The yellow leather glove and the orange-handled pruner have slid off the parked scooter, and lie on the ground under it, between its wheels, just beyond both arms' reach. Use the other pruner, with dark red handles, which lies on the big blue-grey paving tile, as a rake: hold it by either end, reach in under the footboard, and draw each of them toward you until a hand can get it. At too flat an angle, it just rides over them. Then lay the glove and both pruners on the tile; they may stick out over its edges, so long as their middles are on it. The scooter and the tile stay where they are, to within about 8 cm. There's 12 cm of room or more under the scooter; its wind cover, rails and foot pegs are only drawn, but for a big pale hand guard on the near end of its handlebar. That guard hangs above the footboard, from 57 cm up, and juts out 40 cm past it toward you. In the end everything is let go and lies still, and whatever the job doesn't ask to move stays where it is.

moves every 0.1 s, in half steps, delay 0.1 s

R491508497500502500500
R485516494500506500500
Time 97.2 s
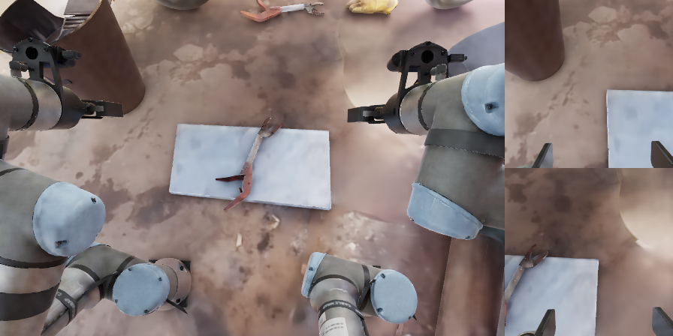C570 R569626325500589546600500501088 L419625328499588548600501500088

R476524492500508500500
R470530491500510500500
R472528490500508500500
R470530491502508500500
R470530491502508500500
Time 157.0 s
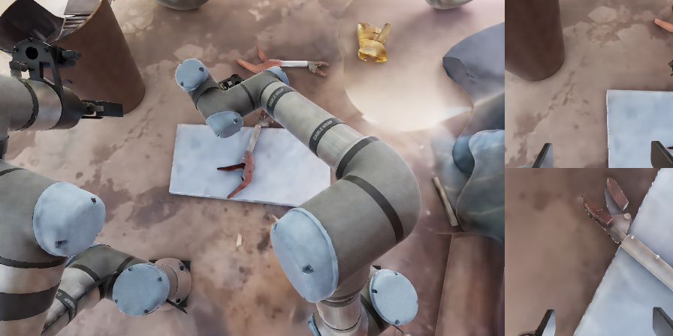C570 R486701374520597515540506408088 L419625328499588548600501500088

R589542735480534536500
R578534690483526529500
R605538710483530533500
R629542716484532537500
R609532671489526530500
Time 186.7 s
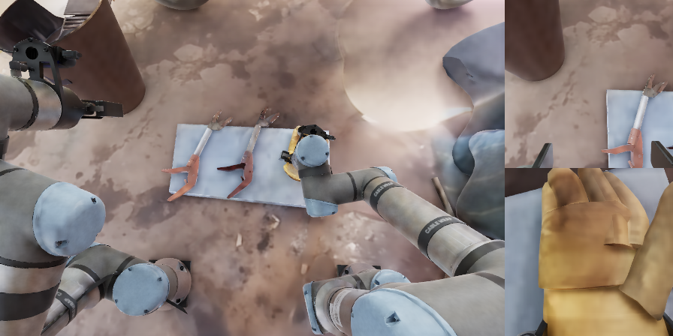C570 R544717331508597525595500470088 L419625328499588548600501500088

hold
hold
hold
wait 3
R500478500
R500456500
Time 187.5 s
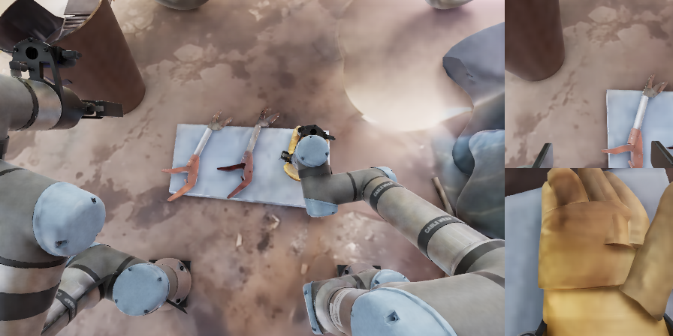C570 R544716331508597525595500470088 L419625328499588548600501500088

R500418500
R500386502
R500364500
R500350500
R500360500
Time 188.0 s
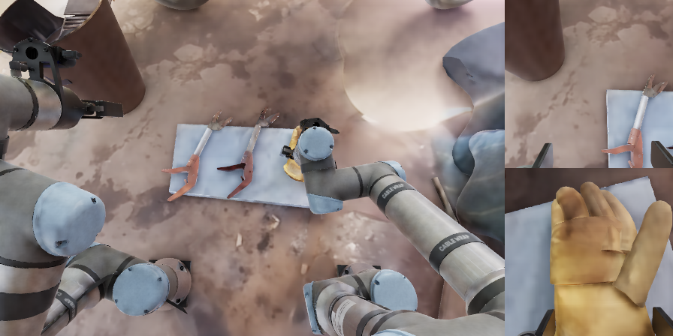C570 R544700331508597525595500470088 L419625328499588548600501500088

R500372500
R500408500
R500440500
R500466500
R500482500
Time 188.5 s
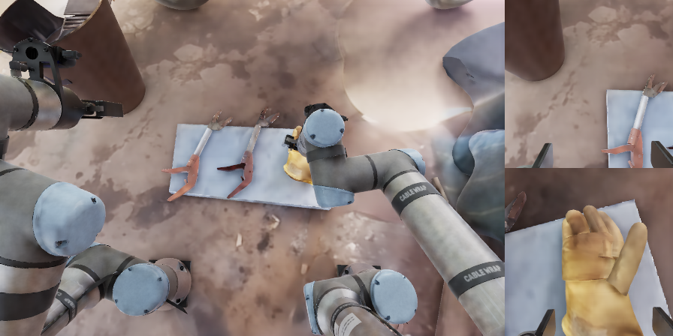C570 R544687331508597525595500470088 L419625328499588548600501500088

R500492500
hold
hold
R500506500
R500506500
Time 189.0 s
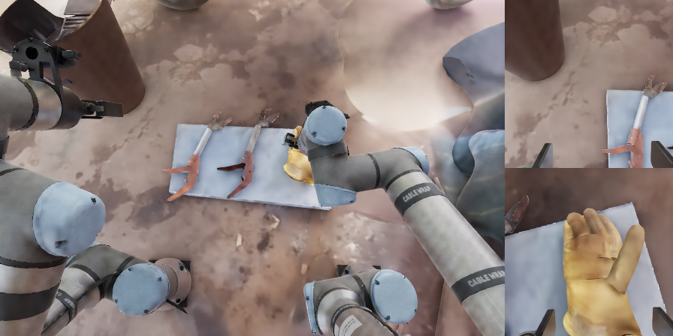C570 R544686331508597525595500470088 L419625328499588548600501500088

R500506500
R500506500
R500504500
hold
hold
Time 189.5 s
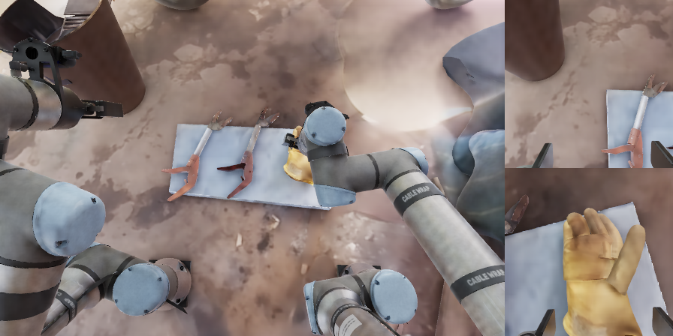C570 R544687331508597525595500470088 L419625328499588548600501500088

hold
hold
hold
hold
hold
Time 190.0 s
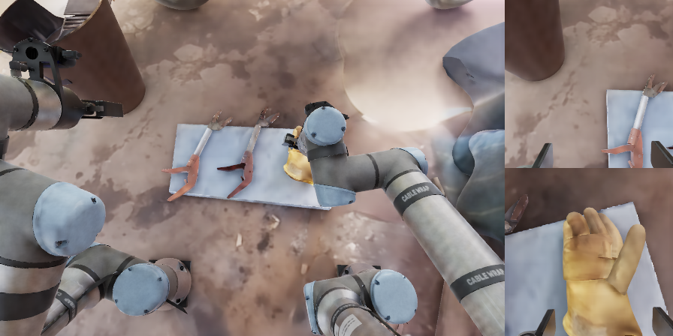C570 R544687331508597525595500470088 L419625328499588548600501500088

hold
hold
hold
hold
hold
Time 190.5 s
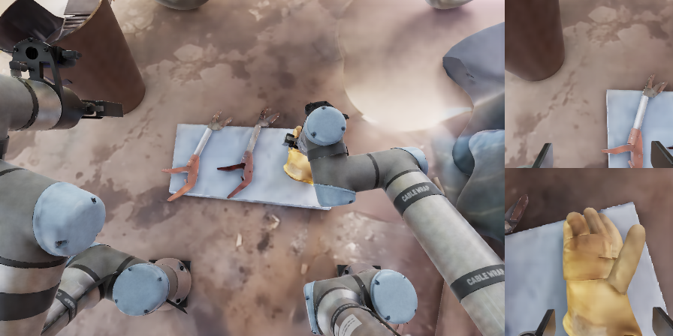C570 R544687331508597525595500470088 L419625328499588548600501500088

hold
hold
hold
hold
hold
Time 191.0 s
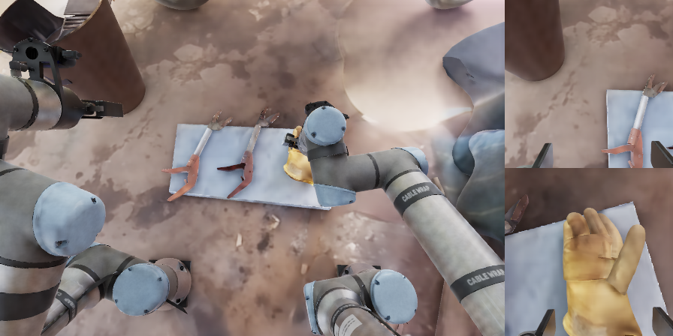C570 R544687331508597525595500470088 L419625328499588548600501500088

done
